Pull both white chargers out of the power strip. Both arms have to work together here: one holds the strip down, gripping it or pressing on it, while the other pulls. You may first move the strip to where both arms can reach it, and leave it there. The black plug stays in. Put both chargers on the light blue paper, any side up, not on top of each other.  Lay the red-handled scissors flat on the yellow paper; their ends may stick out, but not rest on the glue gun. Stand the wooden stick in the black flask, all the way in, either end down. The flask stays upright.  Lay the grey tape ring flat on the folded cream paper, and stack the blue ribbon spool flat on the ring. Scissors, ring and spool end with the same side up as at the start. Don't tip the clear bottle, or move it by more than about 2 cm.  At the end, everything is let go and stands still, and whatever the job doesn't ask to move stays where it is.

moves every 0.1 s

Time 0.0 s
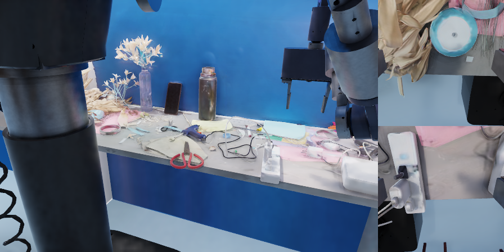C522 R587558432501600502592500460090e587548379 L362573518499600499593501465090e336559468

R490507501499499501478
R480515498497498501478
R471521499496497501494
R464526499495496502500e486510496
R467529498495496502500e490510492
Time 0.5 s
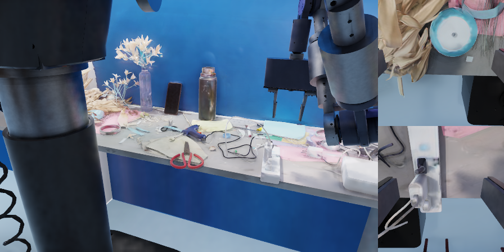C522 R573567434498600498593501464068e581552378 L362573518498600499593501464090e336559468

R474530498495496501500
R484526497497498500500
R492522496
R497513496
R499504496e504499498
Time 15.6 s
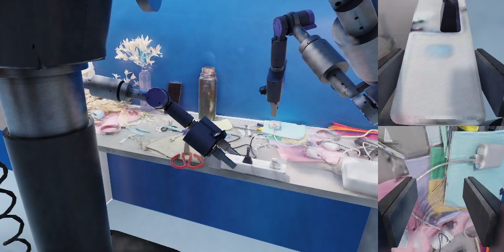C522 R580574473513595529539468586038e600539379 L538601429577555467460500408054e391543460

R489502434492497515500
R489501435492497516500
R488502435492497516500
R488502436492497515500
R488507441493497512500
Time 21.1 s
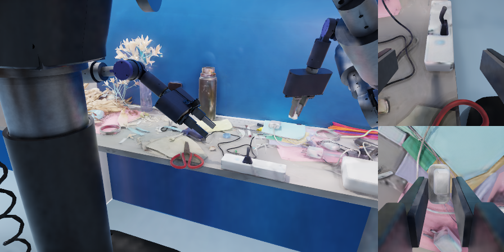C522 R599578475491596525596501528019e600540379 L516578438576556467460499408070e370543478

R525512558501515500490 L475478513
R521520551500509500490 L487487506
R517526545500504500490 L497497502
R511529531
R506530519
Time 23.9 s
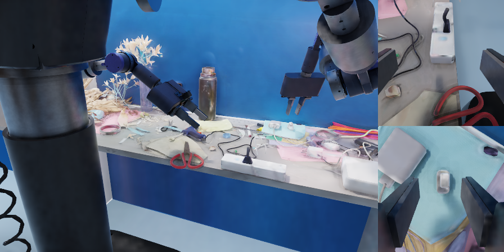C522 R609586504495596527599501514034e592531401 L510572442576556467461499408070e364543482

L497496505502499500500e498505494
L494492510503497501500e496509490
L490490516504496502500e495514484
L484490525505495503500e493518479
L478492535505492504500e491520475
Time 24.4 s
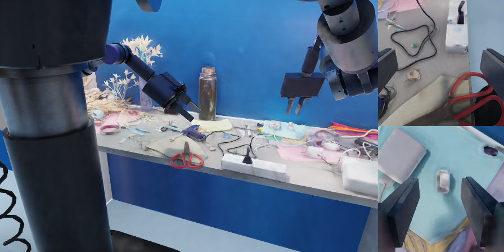C522 R609586504495596527599501514034e592531401 L504568452576561478468505405070e361550474

L470495544504489505500e489521471
L459500552504486507500e487522467
L446507558503483510500e487522464
L434515559501482512500e487520462
L423522555498480514500e487518462
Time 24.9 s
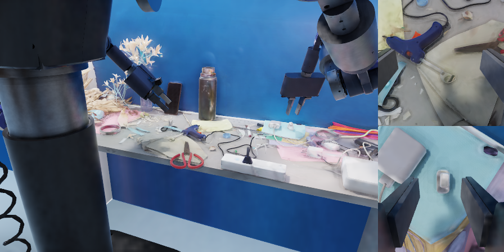C522 R609586504495596527599501514034e592531401 L480569479569573501493509401070e355560458

L413528547496479515500e487516462
L408531537495480516500e487514462
L408531525493481516500e489511466
L415528513492483514500e490508469
L427524504493486512500e492506474
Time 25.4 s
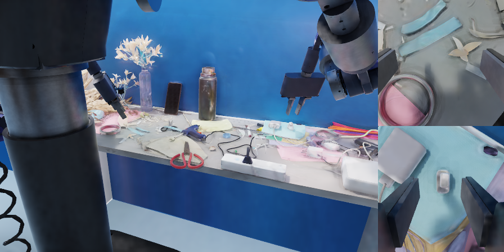C522 R609586504495596527599501514034e592531401 L429585498539591514530502405070e349567439

L445518499494490509500e494504480
L468511498496494505500e496502489
L489505498499498502500e498501495
L498502499
L499501499
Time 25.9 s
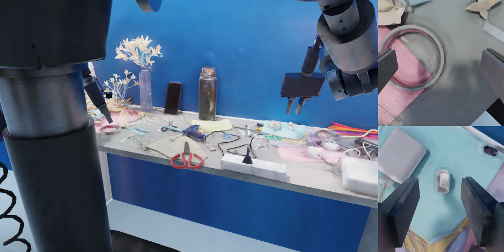C522 R609586504495596527599501514034e592531401 L417589498532594513537500407070e347568434

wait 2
R486496501
R471492502
R457493503502499500505
R445495503503498500505
R437499503503498500500
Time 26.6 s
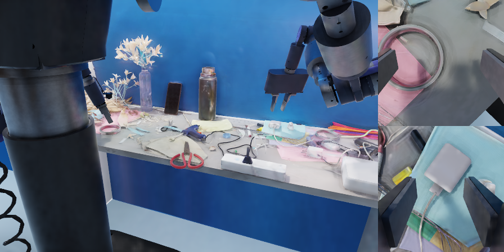C522 R589582505495595530599501514039e586536400 L417589497532594513537500407070e347568434

R432502504503498501500
R430503504503497501500
R431503504504498500500
R430503504504498501500
R430504504504497501500
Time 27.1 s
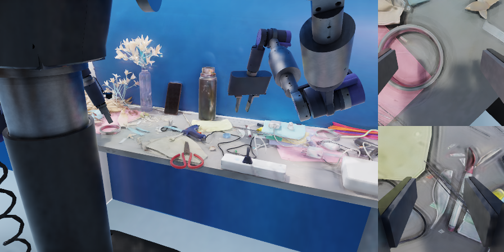C522 R556583506493593535599502516039e572544401 L417589497532594513537500407070e347568434

R430504504504498500500
R430503504504498501500
R434506504504498501500
R437510503503498500500
R445514502
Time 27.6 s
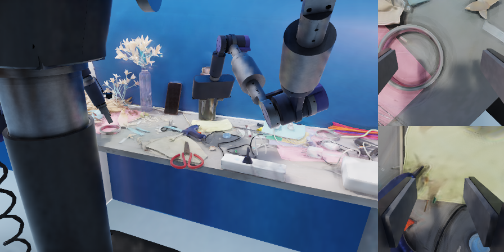C522 R517587509491591541598501520039e553550402 L417589497532594513537500407070e347568434

R453517503501499500500
R465516502
R474513501
R486507501
R496502500
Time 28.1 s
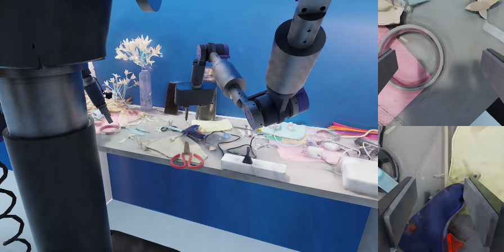C522 R502593509490590542598501521039e543551402 L417589497532594513537500407070e347568434

hold
hold
hold
R499503512504500501475
R497506524508500502475
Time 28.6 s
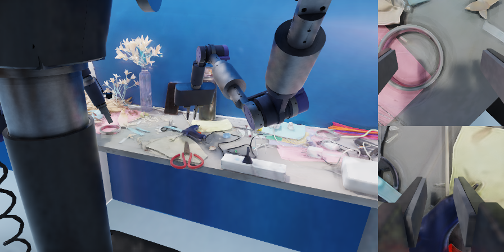C522 R501594513489588546598502520019e543551402 L417589497532594513537500407070e347568434

R496508532510500502492
R496509537511500502500
R496510537511500503500
R496510536511500503500
R497511525507500501500
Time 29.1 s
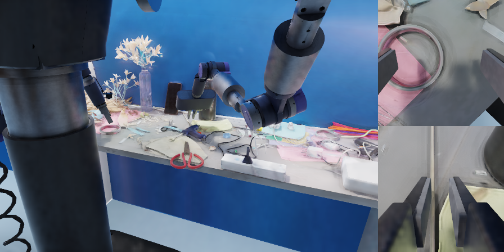C522 R501600532487577562598501519015e542551402 L417589497532594513537500407070e347568434

R497511515503500501500
R498510509
R499509506
R499504503
hold
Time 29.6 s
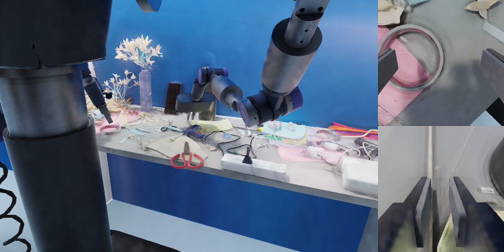C522 R501603537486575564598502519014e540550404 L417589497532594513537500407070e347568434

hold
hold
R499499499
R499498499
R496499499500499499500
R493500499
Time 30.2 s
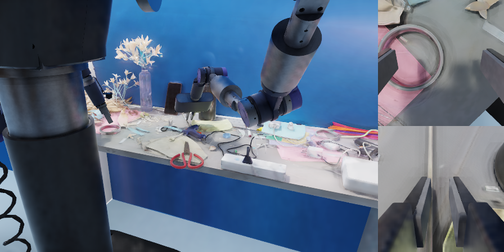C522 R500603536486576564598502520014e540550404 L417589497532594513537500407070e347568434

R495501499
R498503499
hold
hold
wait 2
R498500500500501500500
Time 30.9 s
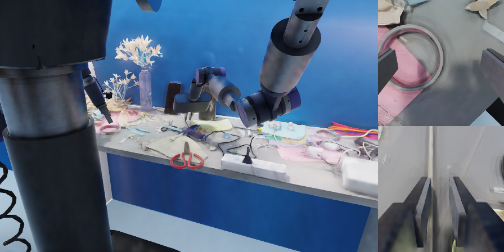C522 R498603536486575564598501520014e539550404 L417589497532594513537500407070e347568434

R495500500500502500500
R494500500500503500500
R494500500500504500500
R494501499500503500500
R495501499500502500500
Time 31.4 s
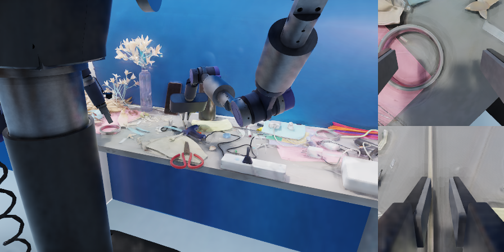C522 R495603536489575565599501515014e536549404 L417589497532594513537500407070e347568434

R497498500
R499496500
R500493500
R500489500
R500493500
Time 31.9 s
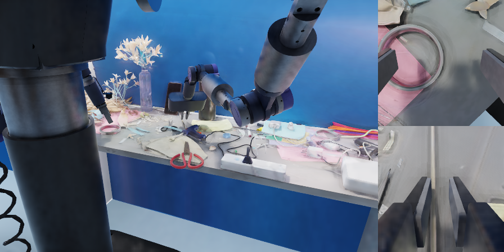C522 R494601535490576564599501515014e535549404 L417589497532594513537500407070e347568434

hold
hold
hold
R502499487493499498505
R505498474486498497505
R506497467485497498500
